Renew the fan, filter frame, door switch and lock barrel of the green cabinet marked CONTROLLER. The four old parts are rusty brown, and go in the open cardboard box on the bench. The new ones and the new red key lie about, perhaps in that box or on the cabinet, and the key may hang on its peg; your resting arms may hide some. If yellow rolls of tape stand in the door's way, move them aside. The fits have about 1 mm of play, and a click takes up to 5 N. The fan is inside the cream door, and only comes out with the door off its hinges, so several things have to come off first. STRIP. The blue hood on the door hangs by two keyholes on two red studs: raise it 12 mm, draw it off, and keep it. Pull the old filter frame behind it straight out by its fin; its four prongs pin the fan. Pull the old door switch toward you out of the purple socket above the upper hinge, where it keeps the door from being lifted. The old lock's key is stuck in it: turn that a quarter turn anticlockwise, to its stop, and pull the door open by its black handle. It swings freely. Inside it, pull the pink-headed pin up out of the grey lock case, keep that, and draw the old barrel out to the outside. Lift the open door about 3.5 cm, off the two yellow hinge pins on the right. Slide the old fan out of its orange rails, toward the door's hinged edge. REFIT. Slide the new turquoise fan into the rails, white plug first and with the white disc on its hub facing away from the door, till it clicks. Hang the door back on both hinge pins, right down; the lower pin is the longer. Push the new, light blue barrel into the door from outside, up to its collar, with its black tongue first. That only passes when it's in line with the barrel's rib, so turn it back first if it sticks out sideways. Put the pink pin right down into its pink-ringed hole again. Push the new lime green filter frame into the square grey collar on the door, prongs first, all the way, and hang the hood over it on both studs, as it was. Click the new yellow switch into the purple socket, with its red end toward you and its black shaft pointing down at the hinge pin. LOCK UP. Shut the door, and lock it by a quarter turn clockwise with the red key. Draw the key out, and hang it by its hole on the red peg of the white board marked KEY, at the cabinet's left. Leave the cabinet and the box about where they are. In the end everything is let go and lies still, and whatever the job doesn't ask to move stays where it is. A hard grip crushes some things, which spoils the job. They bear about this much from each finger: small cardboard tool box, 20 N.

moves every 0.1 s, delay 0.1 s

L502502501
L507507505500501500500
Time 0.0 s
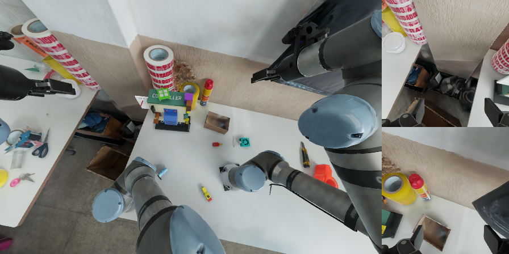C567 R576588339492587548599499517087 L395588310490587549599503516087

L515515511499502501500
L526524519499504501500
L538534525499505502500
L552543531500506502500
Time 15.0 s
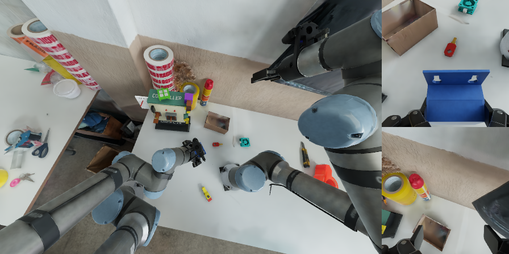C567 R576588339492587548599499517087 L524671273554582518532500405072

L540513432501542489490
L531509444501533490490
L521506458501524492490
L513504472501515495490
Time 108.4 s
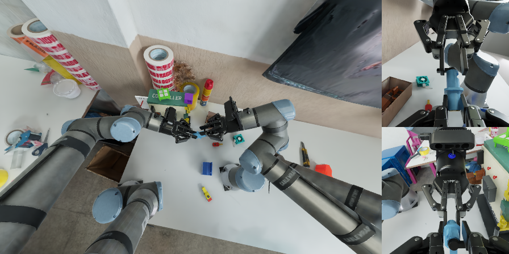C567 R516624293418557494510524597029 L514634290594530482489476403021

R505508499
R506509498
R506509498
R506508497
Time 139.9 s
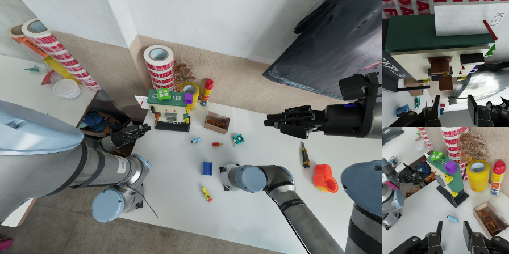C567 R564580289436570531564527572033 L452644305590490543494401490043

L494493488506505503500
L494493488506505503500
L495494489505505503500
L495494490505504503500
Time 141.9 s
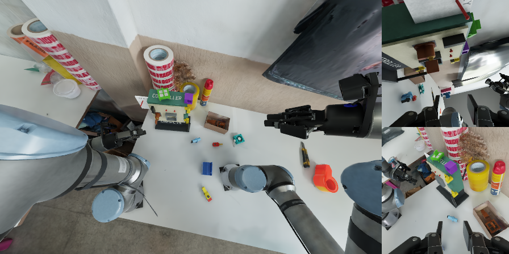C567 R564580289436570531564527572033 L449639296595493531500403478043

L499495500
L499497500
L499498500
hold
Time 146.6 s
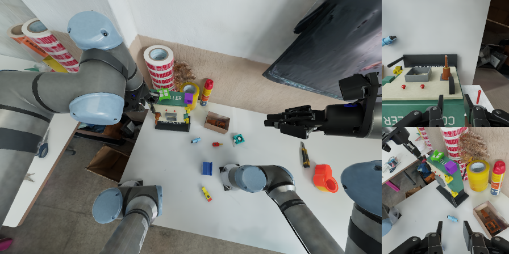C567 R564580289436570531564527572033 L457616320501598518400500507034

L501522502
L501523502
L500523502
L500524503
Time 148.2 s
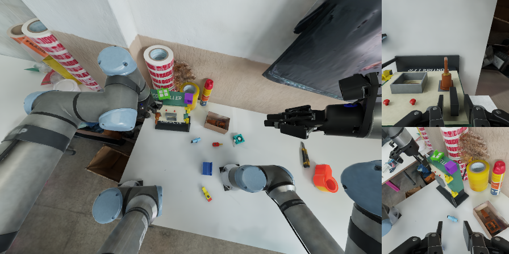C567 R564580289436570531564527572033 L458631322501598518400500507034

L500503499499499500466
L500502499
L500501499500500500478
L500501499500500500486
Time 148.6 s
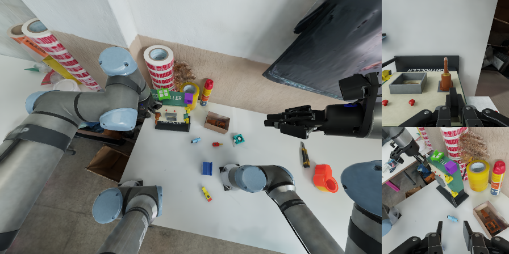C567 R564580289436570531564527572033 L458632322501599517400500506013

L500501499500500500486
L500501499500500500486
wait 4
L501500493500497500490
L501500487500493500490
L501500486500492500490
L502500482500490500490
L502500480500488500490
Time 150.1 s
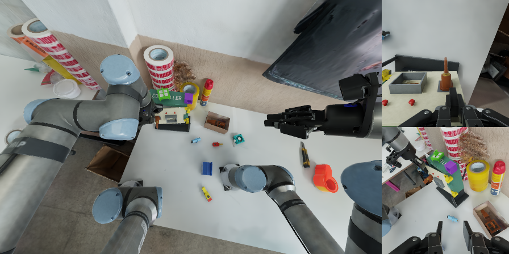C567 R564580289436570531564527572033 L458632315498598517401500489013

L506500476500485500490
L506500477500486499490
L507500477500485499490
L508500477500485499490
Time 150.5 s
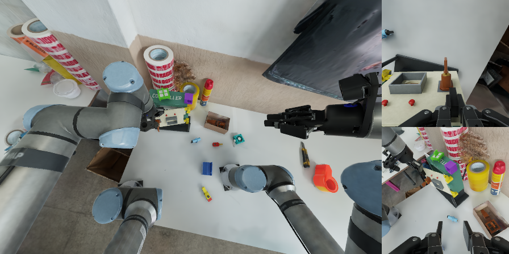C567 R564580289436570531564527572033 L460632309496598517403500477013

L509500476500485500490
L509500477500486500490
L510500477500486500490
L511500478500486500490
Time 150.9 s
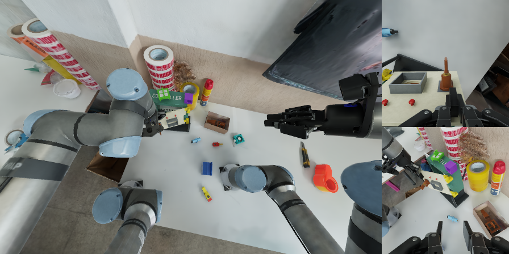C567 R564580289436570531564527572033 L462632304494598516406500465013

L511500478500485500490
L511500479500486500490
L512500479500485500490
L513499479500485500490
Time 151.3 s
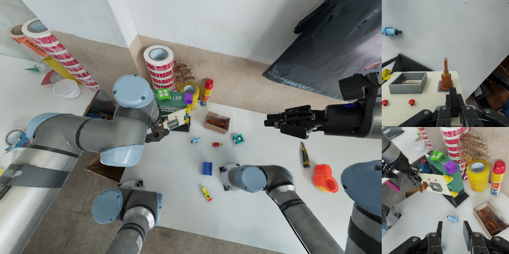C567 R564580289436570531564527572033 L464632299492598515411500454013

L514499479500485499490
L514499481500486499490
L515499481500486499490
L515499482500485500490
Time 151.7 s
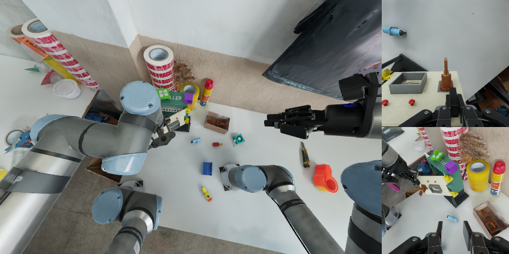C567 R564580289436570531564527572033 L468632294490598514418500443013

L516499482500485500490
L516499483500485500490
L516499484500485500490
L517499484500485500490
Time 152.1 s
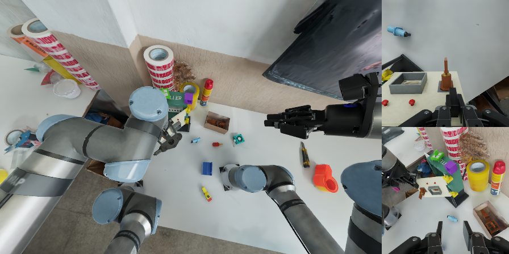C567 R564580289436570531564527572033 L472632290488599513427500432013

L518499484500485500490
L518499485500486500490
L518499486500486500490
L519499486500486500490
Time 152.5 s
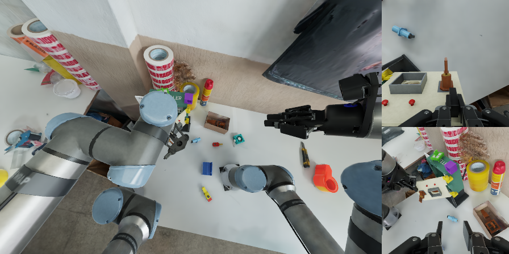C567 R564580289436570531564527572033 L476632286487599511435500424013

L520499486500485500490
L519499487500486500490
L520500488500485500490
L521500489500485500490
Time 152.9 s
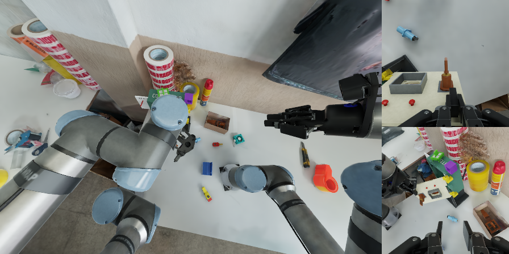C567 R564580289436570531564527572033 L481631283486599510444500417013

L521500489500485500490
L521500490500486500490
L521499491500486500490
L522499491500485500490
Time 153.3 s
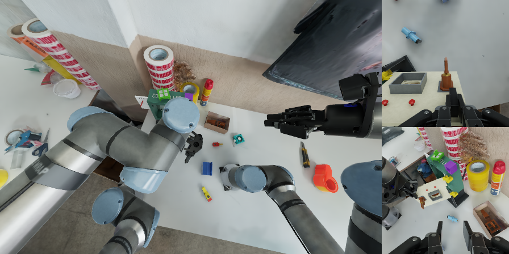C567 R564580289436570531564527572033 L486632281485599508455500411013

L523499491500485500490
L522499492500485500490
L522499493500485500490
L522499494500486500490
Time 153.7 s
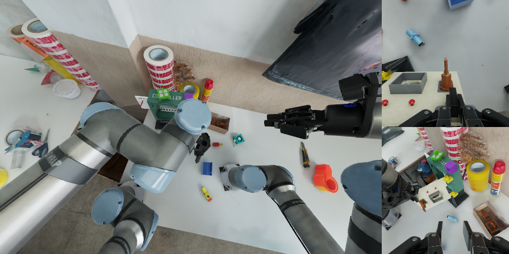C567 R564580289436570531564527572033 L491632279484598506467500406013

L522499495500486500490
L521499495500487500490
L518499496500489500490
L516499497500490500490
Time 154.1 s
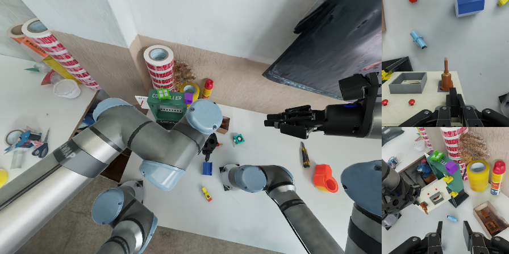C567 R564580289436570531564527572033 L496632278483598504478500403013

L515499498500491500490
L514499498500492500490
L513499498500492500490
L512499499500493500490
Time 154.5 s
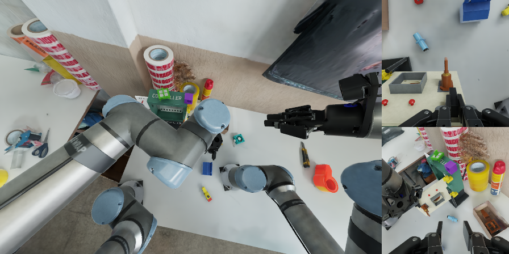C567 R564580289436570531564527572033 L499632277482598502485500401013

L511499499500493500490
L510499499500494500490
L510499499500494499490
L509499499500495499490
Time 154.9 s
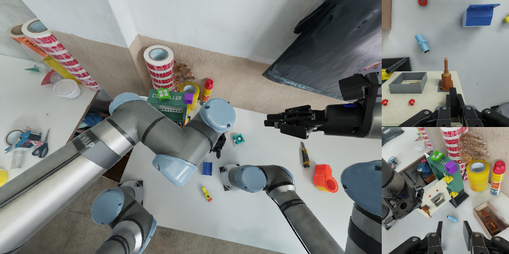C567 R564580289436570531564527572033 L502632277482598502491500400013

L507499499500496499490
L506499499500497500490
L506499499500497500490
L505499499
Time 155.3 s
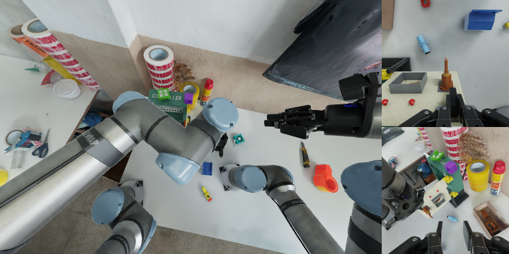C567 R564580289436570531564527572033 L503632277483598501494500400013

L505499500500497500490
L505499500
L505499500
L505499500500498500490
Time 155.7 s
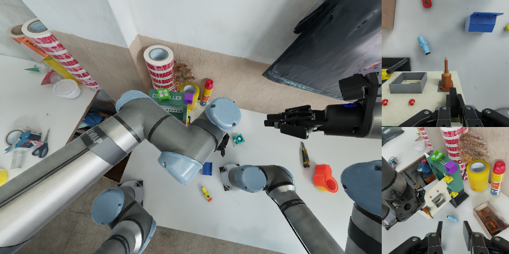C567 R564580289436570531564527572033 L504632277482598501497500400013

L505499499500498500490
L505499499500497500490
L505499499
L505499499499497499490
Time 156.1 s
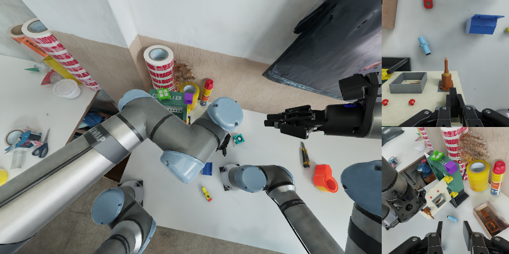C567 R564580289436570531564527572033 L506632277482598501499500400013

L505499499
L505499499499497499490
L504499499
L503499500
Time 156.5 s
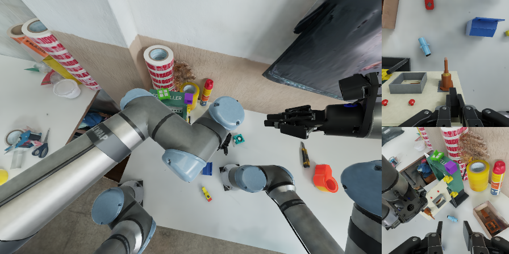C567 R564580289436570531564527572033 L507632277483598500501500400013

L502499500500499500518
L501499500500500500518
L501499499500500500518
L500499499500501500518
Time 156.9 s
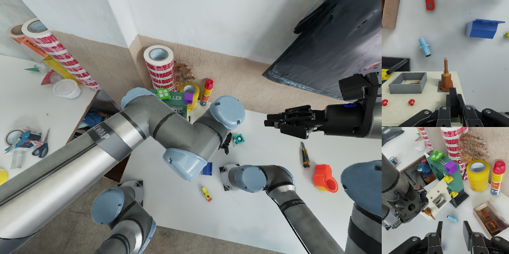C567 R564580289436570531564527572033 L507632277482598499502500400025

L500499500500500500513
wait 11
L501494500
L502488500
L503487500
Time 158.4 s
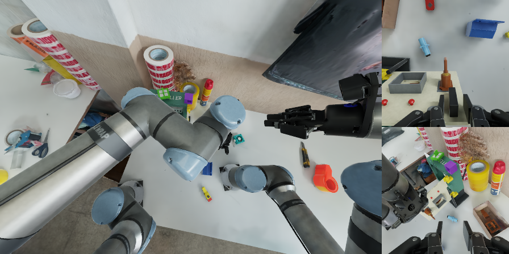C567 R564580289436570531564527572033 L507631277482598499502499400031

L503483499499501499500
L504481499
L504479498497501499500
L503482499497501499500
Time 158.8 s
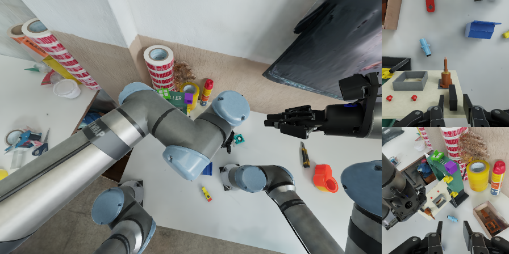C567 R564580289436570531564527572033 L508627277483599499501499400031

L502483497492502497500
L501485495488502495500
L501484493483503491500
L502483492479504488500
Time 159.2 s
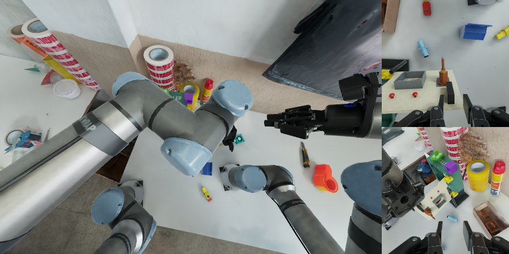C567 R564580289436570531564527572033 L508622276486599492500492400031

L503481493478504485500
L505479494477504483500
L505483496483503486500
L506482497485502486500
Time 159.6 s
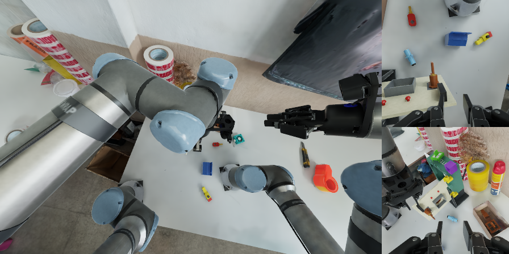C567 R564580289436570531564527572033 L509618275498597475494474403031

L506481498486501486500
L506482499488501487500
L506481500488500487500
L506481501489500487500
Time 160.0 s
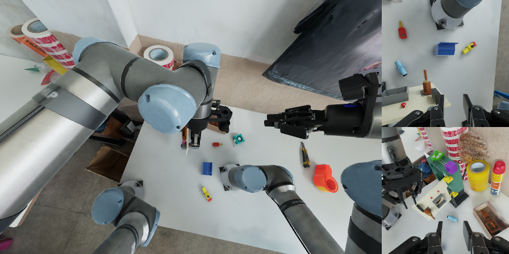C567 R564580289436570531564527572033 L510613274508593464490465407031

L505485501492500490500
L504490501495500493500
L502494501497500496500
L501497501
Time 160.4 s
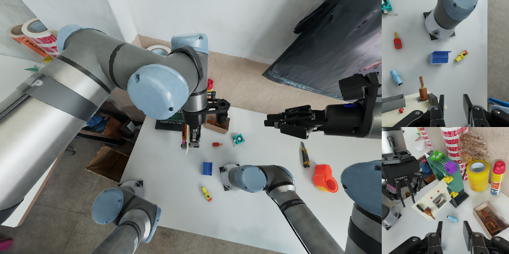C567 R564580289436570531564527572033 L511610274516590459487461409031

hold
hold
hold
hold
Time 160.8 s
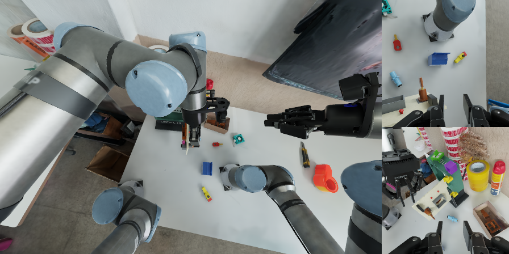C567 R564580289436570531564527572033 L511610274516589458487460409031

L499502500500500499500
L494504500498500497500
L486507499497499494500
L478511498495499490500
L470515497494498485500
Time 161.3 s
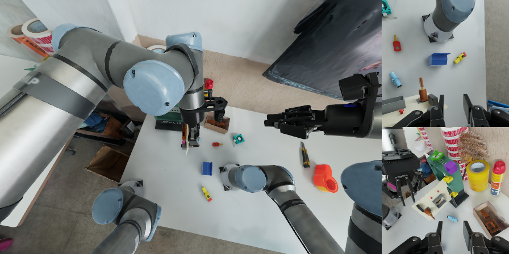C567 R564580289436570531564527572033 L509611275519588457486459410031

L465519496493496480500
L462522495494495475500
L462524495496493470500
L465526496499490467500
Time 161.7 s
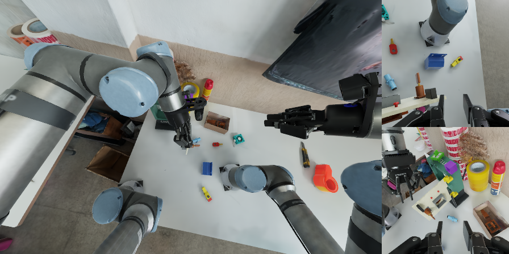C567 R564580289436570531564527572033 L500616274539579453480457412031

L469527498502488464500
L474528502507485463500
L478529506511483464500
L482529510515481465500
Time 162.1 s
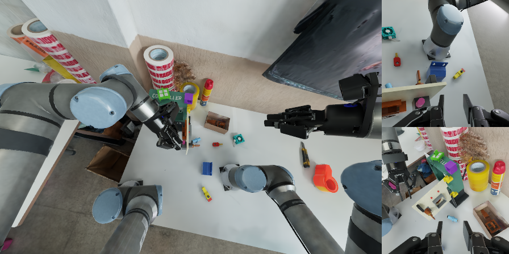C567 R564580289436570531564527572033 L493621273562567460478465409031

L485528515518480468500
L487527518520479472500
L489525521520479476500
L490523521519481481500
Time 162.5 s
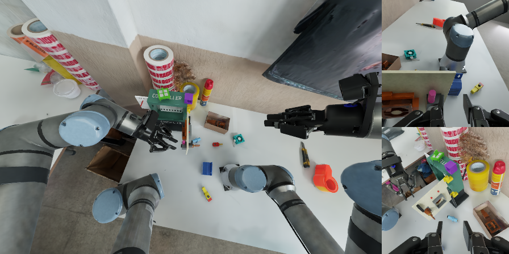C567 R564580289436570531564527572033 L489628277583552481487484402031

L492519519516483486500
L494515514512488490500
L496510509508492494500
L498506505505495497500
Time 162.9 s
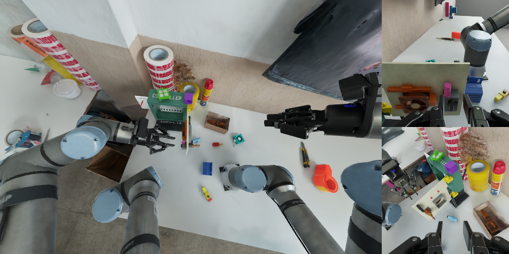C567 R564580289436570531564527572033 L487632282590543499500498400031

L499504502502498498500
L500502500
hold
hold
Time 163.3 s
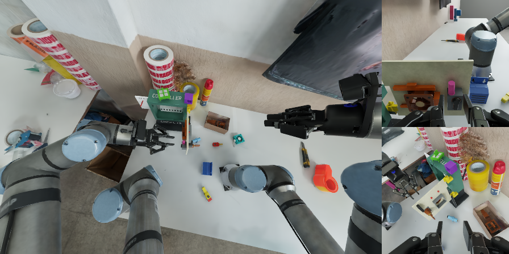C567 R564580289436570531564527572033 L487633282591542501501500400031

hold
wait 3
L506502500
L511504500501500500500
L516506501
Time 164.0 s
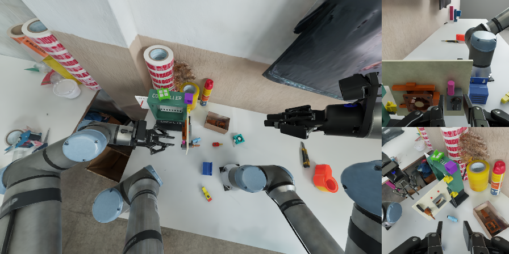C567 R564580289436570531564527572033 L488633282591542501501500400031

L520507501
L522508501
L523509501
L523509501
